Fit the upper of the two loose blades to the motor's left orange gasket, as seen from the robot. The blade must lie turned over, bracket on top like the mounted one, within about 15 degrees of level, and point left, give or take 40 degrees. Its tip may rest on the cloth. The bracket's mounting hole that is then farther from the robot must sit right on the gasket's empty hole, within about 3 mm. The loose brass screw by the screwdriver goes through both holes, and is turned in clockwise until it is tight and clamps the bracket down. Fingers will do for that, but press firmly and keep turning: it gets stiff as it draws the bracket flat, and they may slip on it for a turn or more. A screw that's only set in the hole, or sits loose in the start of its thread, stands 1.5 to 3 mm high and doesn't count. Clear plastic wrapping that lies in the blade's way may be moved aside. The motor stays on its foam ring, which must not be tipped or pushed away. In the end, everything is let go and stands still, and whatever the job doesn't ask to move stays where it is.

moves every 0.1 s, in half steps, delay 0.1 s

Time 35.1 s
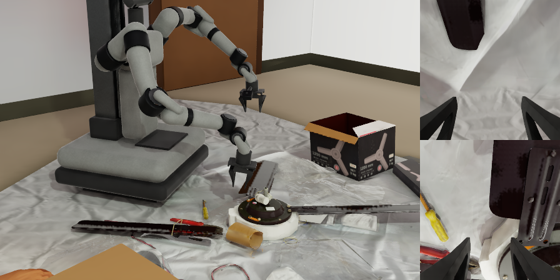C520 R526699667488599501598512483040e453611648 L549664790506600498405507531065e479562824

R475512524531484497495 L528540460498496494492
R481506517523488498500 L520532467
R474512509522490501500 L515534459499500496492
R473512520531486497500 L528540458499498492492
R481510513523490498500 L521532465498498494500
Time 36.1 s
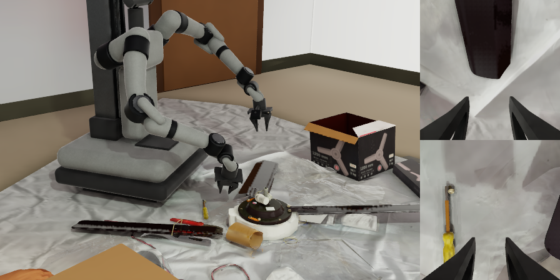C520 R513707673485590540599511511030e442616644 L559681773514599495405514527038e492580815

R482510515521490499500 L520532467500498494500
R476514521522488501494 L514536457497500497492
R477508531533482497494 L526540455498498494492
R484508521523490500500 L520530467499498496495
R478514521522490501500 L512534455497500497492
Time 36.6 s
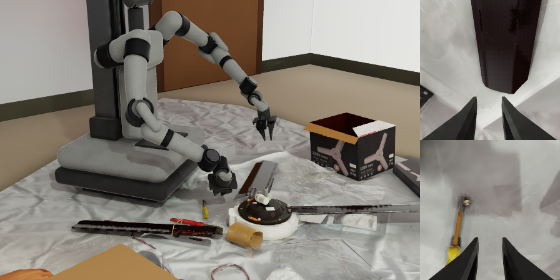C520 R506711673481581556597507523024e443620646 L564690764518598495405518525025e497590809

R479510531531484497500 L524540455498498494492
R487508524521490499500 L520532465498498494500
R486512526515492501500 L511532458497498497493
R493508528516490497500 L520530465498498494493
R492510520516492497500 L521530465498498494500
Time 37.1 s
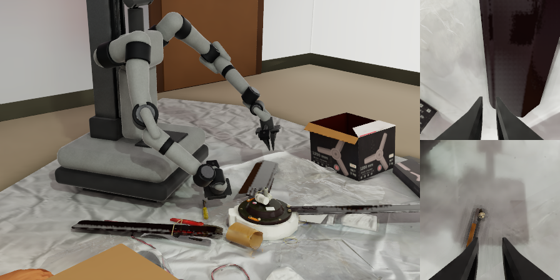C520 R501714677477570567595501531024e447624652 L570698757522597495405523523009e499598802

R494508519510494499500e537500527 L507520472
R498506524504496501496e531496521 L507516478499500498492
R509502518 L513514483501498496492
R514500510 L510514480
R508502510 L505514477
